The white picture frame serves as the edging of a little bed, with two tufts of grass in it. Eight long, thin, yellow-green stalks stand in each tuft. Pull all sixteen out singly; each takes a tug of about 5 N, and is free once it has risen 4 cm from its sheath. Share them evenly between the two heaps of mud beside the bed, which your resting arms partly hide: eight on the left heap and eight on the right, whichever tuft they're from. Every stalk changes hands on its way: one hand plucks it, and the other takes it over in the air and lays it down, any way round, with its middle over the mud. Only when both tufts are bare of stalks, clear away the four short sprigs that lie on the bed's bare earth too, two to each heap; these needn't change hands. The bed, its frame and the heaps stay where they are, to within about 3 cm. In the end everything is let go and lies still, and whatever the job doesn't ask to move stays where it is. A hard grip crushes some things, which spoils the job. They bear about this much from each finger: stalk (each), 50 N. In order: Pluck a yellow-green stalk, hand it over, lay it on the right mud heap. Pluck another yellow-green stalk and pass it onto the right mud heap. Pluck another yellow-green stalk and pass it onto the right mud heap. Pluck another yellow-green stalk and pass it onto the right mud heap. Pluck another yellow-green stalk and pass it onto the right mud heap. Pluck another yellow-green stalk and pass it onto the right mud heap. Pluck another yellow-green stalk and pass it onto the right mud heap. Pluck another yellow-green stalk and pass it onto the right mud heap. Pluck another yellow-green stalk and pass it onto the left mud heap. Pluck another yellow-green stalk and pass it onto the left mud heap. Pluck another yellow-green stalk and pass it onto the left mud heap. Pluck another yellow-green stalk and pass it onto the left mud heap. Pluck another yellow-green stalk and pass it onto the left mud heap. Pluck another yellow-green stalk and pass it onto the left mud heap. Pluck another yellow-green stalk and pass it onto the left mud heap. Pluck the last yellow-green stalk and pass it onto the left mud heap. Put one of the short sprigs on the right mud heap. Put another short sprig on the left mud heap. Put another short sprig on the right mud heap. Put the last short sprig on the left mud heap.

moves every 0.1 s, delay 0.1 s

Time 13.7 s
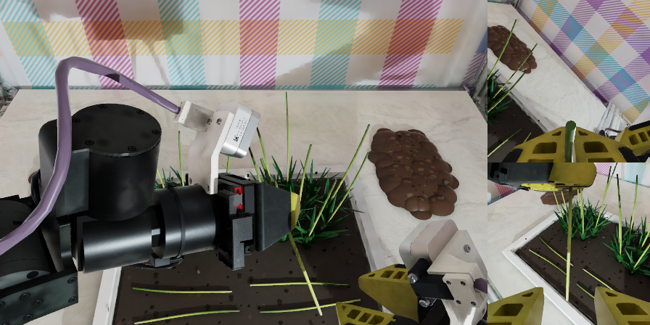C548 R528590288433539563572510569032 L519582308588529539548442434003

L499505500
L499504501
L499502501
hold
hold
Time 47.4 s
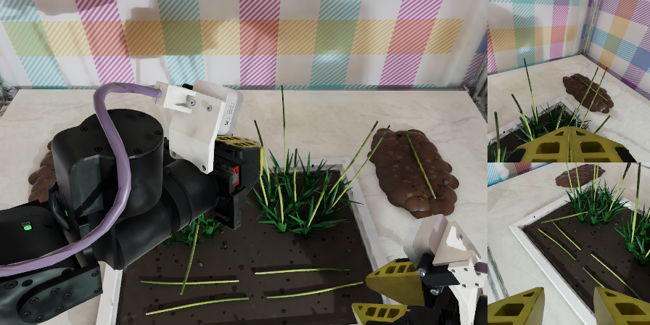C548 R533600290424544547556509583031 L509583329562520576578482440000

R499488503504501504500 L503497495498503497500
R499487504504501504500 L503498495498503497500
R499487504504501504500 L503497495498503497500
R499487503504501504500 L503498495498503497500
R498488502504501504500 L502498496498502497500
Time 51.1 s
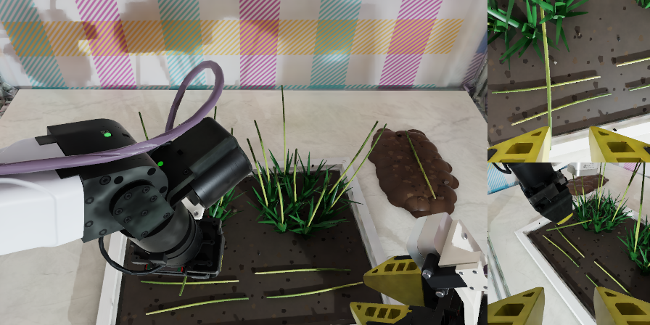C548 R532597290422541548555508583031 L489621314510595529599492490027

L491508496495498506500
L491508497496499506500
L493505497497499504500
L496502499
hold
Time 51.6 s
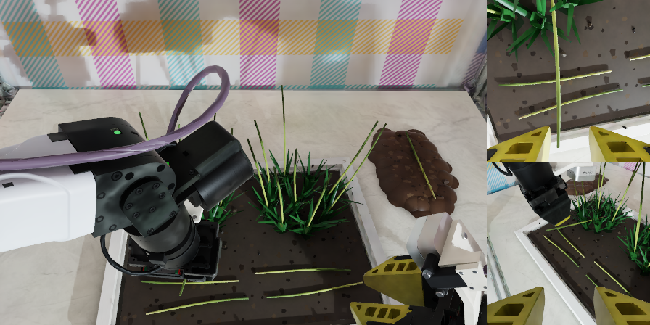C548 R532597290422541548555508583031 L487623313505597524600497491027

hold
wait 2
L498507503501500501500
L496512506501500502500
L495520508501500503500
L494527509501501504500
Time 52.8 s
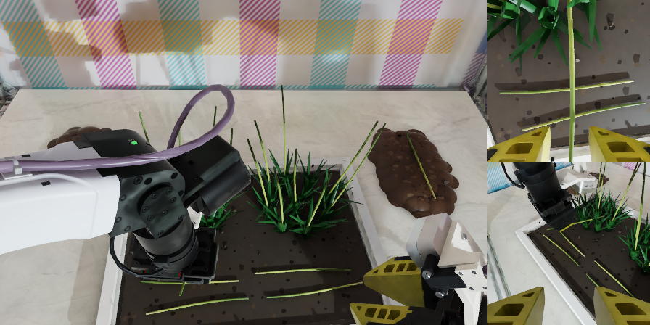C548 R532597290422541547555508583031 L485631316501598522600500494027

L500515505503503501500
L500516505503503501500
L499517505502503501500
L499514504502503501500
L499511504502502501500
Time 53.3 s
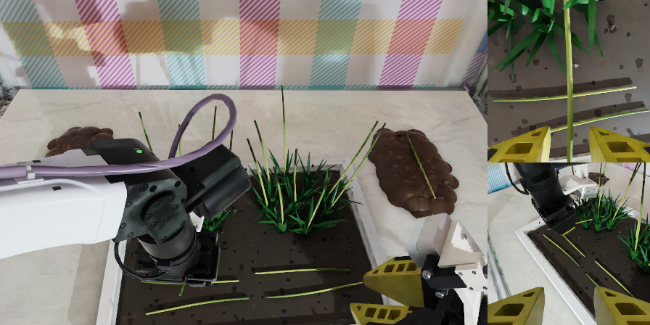C548 R532597290422541547555508583031 L485634317501597522600500494027

L499508502502503501500
L498508502502503501500
L498508502502503501500
L498508501502503501500
L499506501502502501500
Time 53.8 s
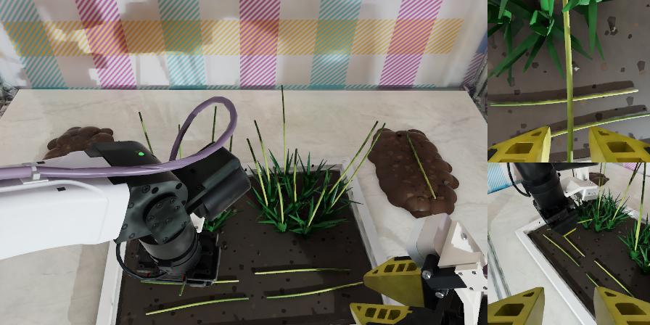C548 R532597290422541547555508583031 L485635317501597523600500493027

L500503502
L500500502
hold
hold
hold
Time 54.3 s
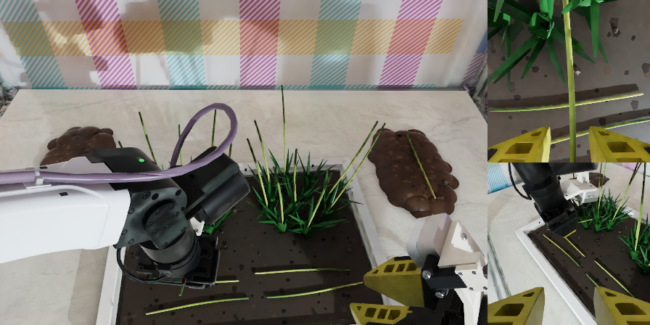C548 R532597290422541547555508583031 L485636317501597524600501492027

hold
L500500499500500500491
L500500499500500500491
L500499499500500500488
L501499500500500500492
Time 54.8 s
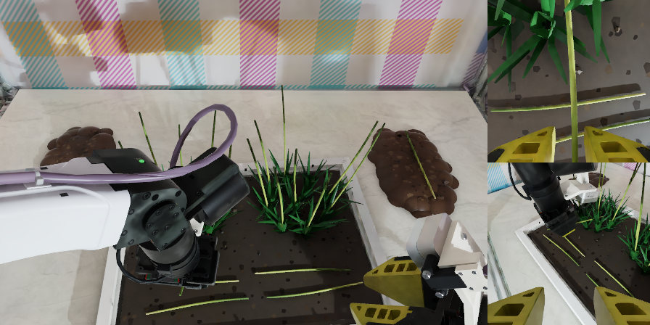C548 R532597290422541547555508583031 L485637317501597524600501492017

L500499500500500500495
hold
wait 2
L501499500500500500494
L500499500500500500494
hold
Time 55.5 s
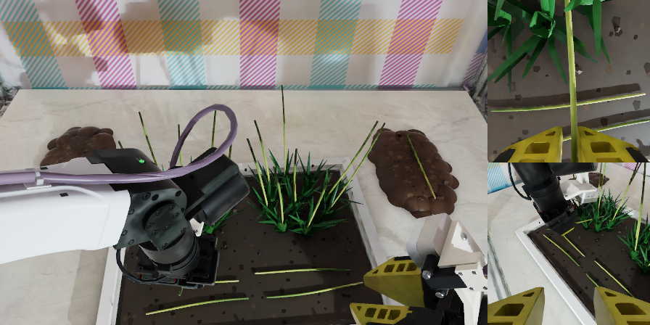C548 R532597290422541547555508583031 L485637317501597524600501492008

hold
hold
hold
L500499500500500500495
L500499500500500500495
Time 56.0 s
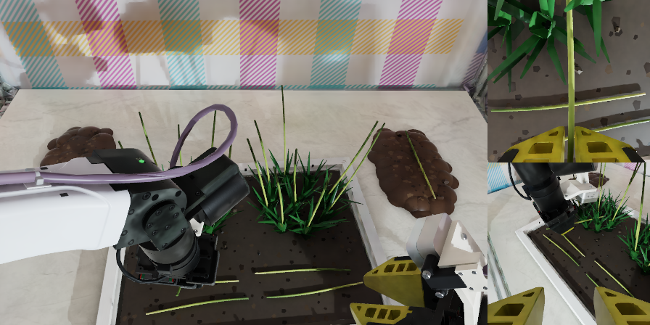C548 R532597290422541547555508583031 L485637317501597524600501492006

hold
hold
hold
R498499501500501502500 L500496490
R496498501499501503500 L500493480
R493496503499502505500 L498489469
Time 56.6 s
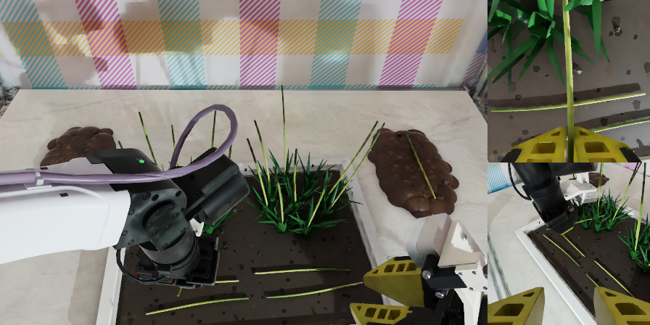C548 R532597290422541547555508583031 L485637317501597525600501491004

R490493505498503507500 L495487460
R486491508498504509500 L493486456
R484490511498505511500 L492487456499497499497
R482488513497506513500 L491485456498496500497
R481488514497507514500 L490483456498496500497
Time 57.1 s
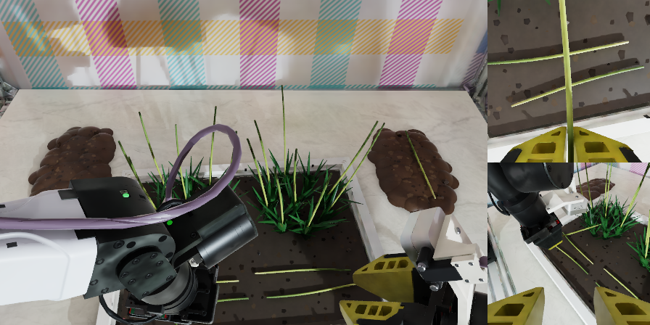C548 R528594290419537546553514583031 L486631303503596526599500489004

R480490515496507515500 L489470463498496501497
R479491516496508515500 L487459470499495502497
R480490516496508516500 L488447478500495502497
R479488515496508516500 L490440482501496500497
R480488515496508517500 L490451491509501496497
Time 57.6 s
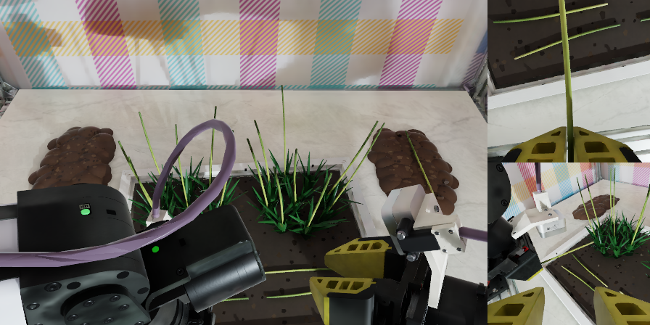C548 R521589293416527547554526580031 L487618292505596526599498488004

R480487515496508517500 L490464500518505493497
R481487515496509517500 L492477508525509489497
R482486514496508518500 L498485515529511487497
R483486513496508518500 L506488521532513485497
R485487513496508517500 L516484524534514482497
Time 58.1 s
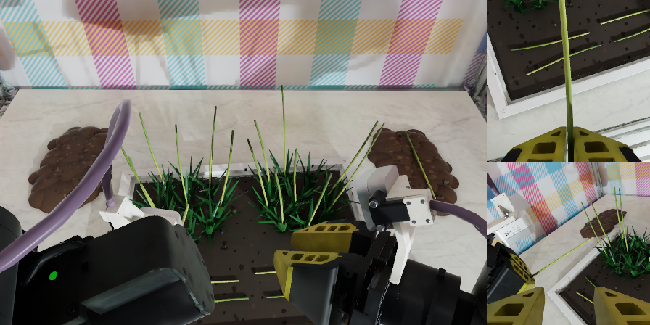C548 R512584297415515551552540575031 L483607292520585549597492475004

R486488511497508516500 L521480525536515479497
R488488510497507516500 L523475524537516477497
R490489509497507515500 L524471524537516476497
R492491509497507514500 L526466523537516476497
R493493508497506512500 L525462522536516476497
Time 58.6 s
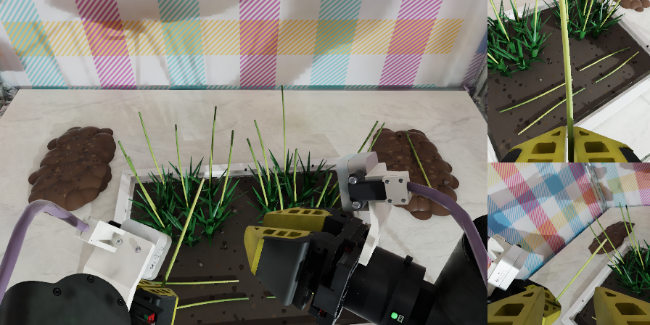C548 R506580300416507554550550571031 L486607298546556569586488451004

R495494507497505511500 L523460521535515476497
R497495505498505510500 L522459515530515477497
R497496504498504509500 L522458509526515479497
R499498503499504507500 L519460502519512482497
R500500502499504505500 L515464498514509485497
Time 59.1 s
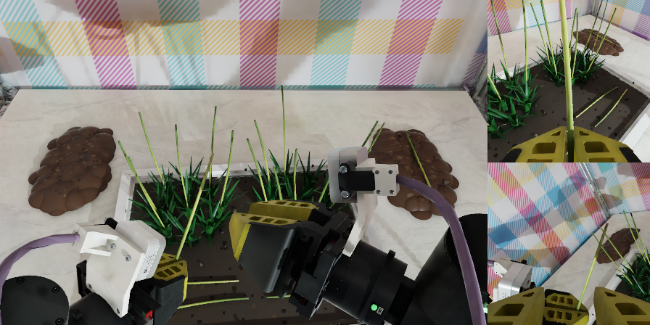C548 R503578302417501556547555569031 L489604305561527575579493439004

R501501501499503504500 L511471496509507488497
R501503501499503503500 L508478497507505490497
R502504502499503503500 L506483496505505492497
R502504502499503502500 L505485497504504492497
R502505501 L504486497503503493497
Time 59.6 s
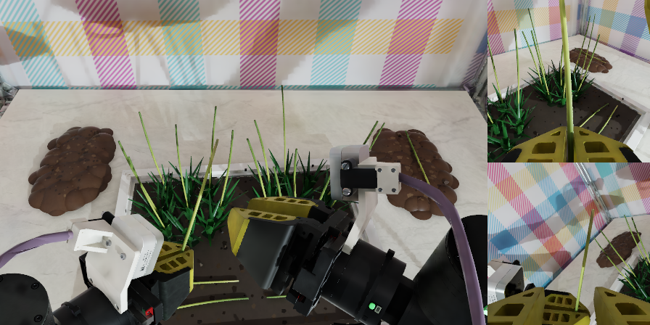C548 R504577302418499558547556568031 L491600304565519573576492435004

R501505501 L503487499503502494497
R500504501 L502491500502501496497
R500503500 L501495500
hold
hold
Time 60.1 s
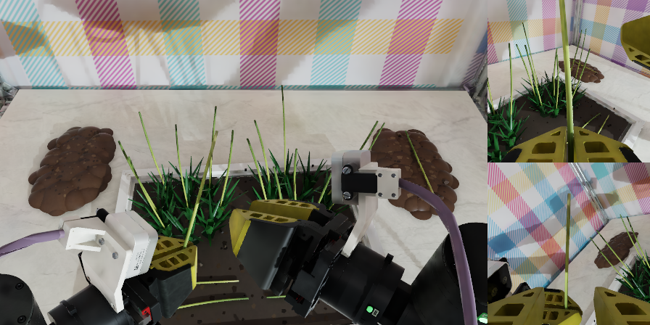C548 R504578303419499559548557567031 L492596304568513572574490433004

L499502501
L499502501
L499502500
hold
hold
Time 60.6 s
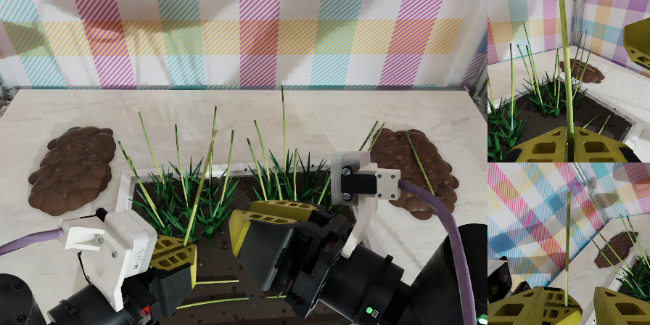C548 R504578303419499559548557567031 L492596304567513573574490433004

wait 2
R486498509498499501500
R472497518497499503500
R464493525497499504500
R462485528499499505500
R471473522501499508500
R475466518503498510500
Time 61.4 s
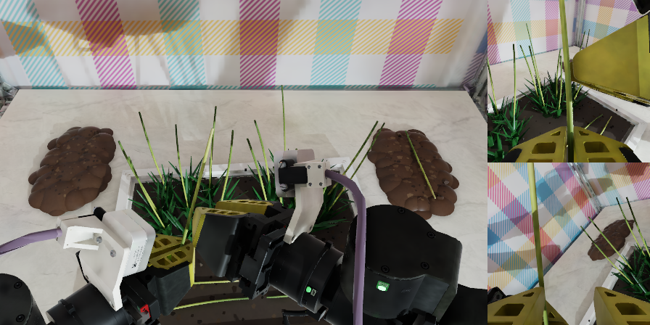C548 R493586310420508560552558563031 L491596305565513575576490436004

R482468512503498509491 L507503494499505501497
R488470508503498509491 L511505491498508501497
R492471506503498508482 L515505488498511501497
R494473507503499508484 L516505487498512501497
R495475508503500507489 L515504487499511501497
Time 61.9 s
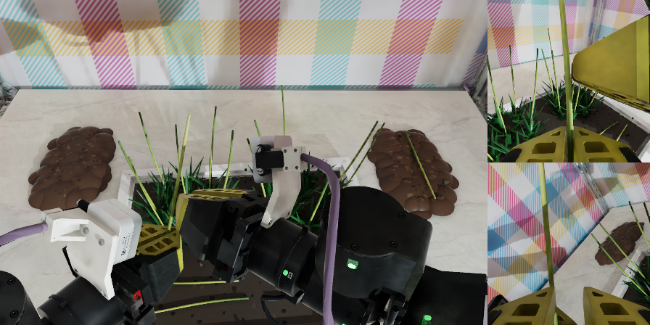C548 R489583311418506557549559564012 L488595308559512580581490442004

R497477510503502506500 L514503487499511501497
R498478512503503506500 L514503487499511501497
R499479512503504506500 L514503487499511501497
R499479512502504506500 L514502487499511501497
R500479511503504506500 L514502487499511501497
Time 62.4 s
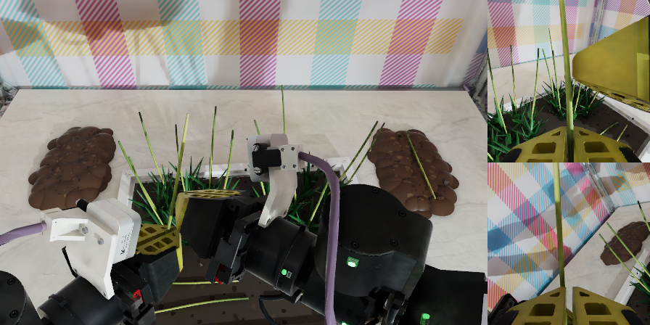C548 R488583310417505555547559566002 L487595308559512580581489442004

R500479511503504506496 L514502487499512501497
R500479511503504506500 L515502487499512501497
R500480512502504505500 L515503487499512501497
R500480512502504505500 L515503487499512501497
R500480512502504505500 L514502487500512501497
R500480512502504505500 L514502487500512501523
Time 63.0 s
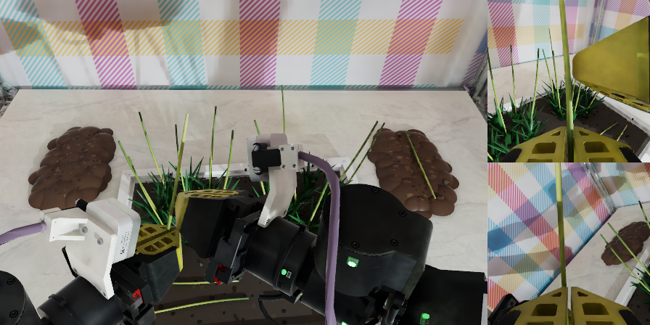C548 R488582310416504555546559566000 L487595308559512580581489442004

R500480512502504505500 L515503487499512501523
R501481511502504505500 L512504489499509502516
R501490504502502503500 L498502502
L492501509500493501500
R500505498 L491501510500492501500
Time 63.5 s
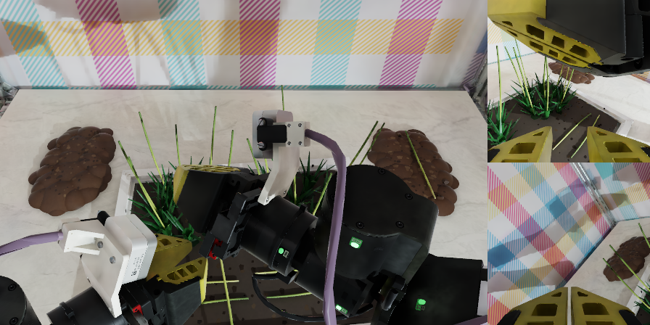C548 R488576313419498559546560565000 L494595302572512568570489429024

R511506508496500495500 L489500508500491501512
R523507518493500492500 L488499505500490501512
R549508523488501487500 L485499502500488501506
R568505517484499484500 L483499501500487501500
R578505506481497482500 L477497506500484500500
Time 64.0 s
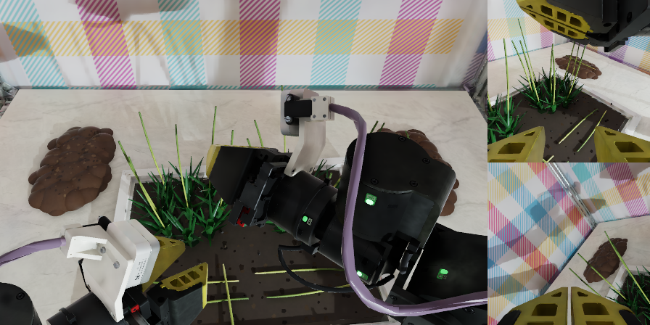C548 R502576326426508567556561556000 L492598301567516572574492433035

R579513499478495479500 L473497513500481499500
R576528494474493476500 L471500521500478499500
R574537490471491475500 L471503525499478498500
R573539487469490477500 L470505528499477498500
R570537485469489479500 L469505530499477498500
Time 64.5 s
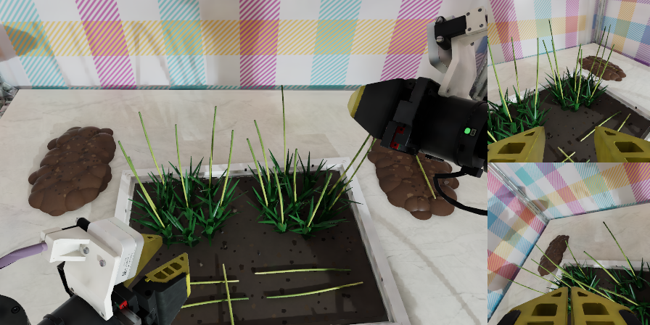C548 R537572337438532572573557538000 L486597305554516582584494446035

R564544491467489480500 L470505530499477498500
R559549494467489482500 L471504530500478497500
R550556502467489483500 L473501529501478495500
R544559508468491484500 L474499529502478494500
R533563518471493484500 L478496528502479494500
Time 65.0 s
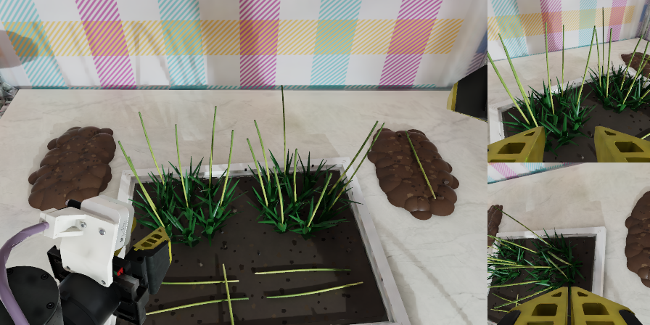C548 R571586350456571555589542517000 L476603317531520593595499469035

R529566525472496482500 L479494528503480493500
R524568530474499482500 L483490526504481492500
R521568534475501482500 L486486525505482491500
R517570534475501482500 L489480522506484490500
R516570534474502482500 L491477522507485490500
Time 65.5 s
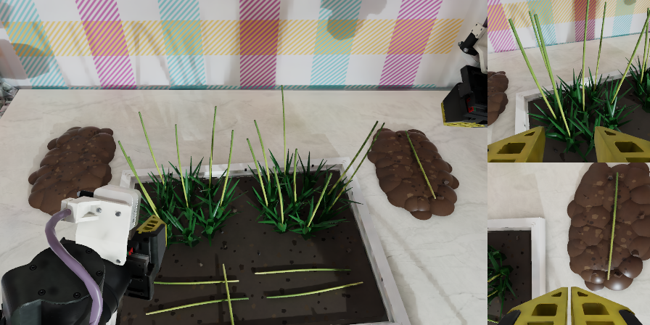C548 R583612372476591535597523506000 L471611325513525596599505485035

R514572524474503482500 L493474519508487489500
R512573513473504483500 L495474517508488489500
R506563494475504486500 L495475513507490490500
R502552483477503489500 L495475511507492490500
R499531474481502494500 L495476509506493490500
